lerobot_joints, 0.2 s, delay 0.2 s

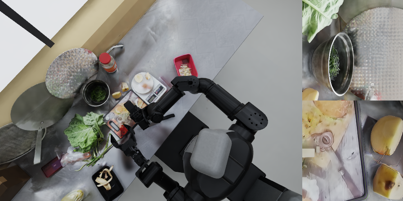R joints -79 -8 105 -88 -135 -14 -76, 504 57 38, 49 -10 -87, -20 -98 -1, 9. L joints 20 7 5 -140 7 40 -7, 483 217 144, 95 -16 -26, -17 -99 0, 92. Camera 341 45 1191, 8 -10 -99, -77 -63 0
{"right_j1.pos": -78.9, "right_j2.pos": -8.4, "right_j3.pos": 104.8, "right_j4.pos": -88.4, "right_j5.pos": -135.2, "right_j6.pos": -13.9, "right_j7.pos": -76.5, "right_grip.pos": 10, "left_j1.pos": 20.0, "left_j2.pos": 6.8, "left_j3.pos": 4.7, "left_j4.pos": -139.6, "left_j5.pos": 7.2, "left_j6.pos": 40.1, "left_j7.pos": -7.3, "left_grip.pos": 100}

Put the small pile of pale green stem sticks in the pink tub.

{"right_j1.pos": -80.9, "right_j2.pos": -10.3, "right_j3.pos": 103.3, "right_j4.pos": -91.4, "right_j5.pos": -136.0, "right_j6.pos": -13.5, "right_j7.pos": -78.2, "right_grip.pos": 7, "left_j1.pos": 20.0, "left_j2.pos": 6.8, "left_j3.pos": 4.7, "left_j4.pos": -139.6, "left_j5.pos": 7.2, "left_j6.pos": 40.1, "left_j7.pos": -7.3, "left_grip.pos": 100}
